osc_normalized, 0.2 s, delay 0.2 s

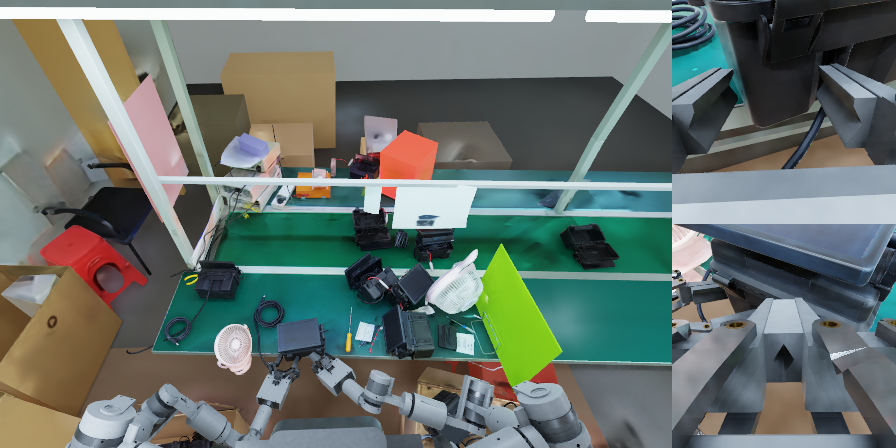R 404 58 113, 65 52 -55, 62 -78 0, 0. L 440 162 32, 91 -27 -32, -28 -96 0, 54. Camera -114 -7 1389, 69 -2 -73, -4 -100 0

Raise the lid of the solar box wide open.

[0.051, 0.011, 0.015, 0.000, 0.000, 0.000, 1.00, 0.000, 0.000, 0.000, 0.000, 0.000, 0.000, -0.24]
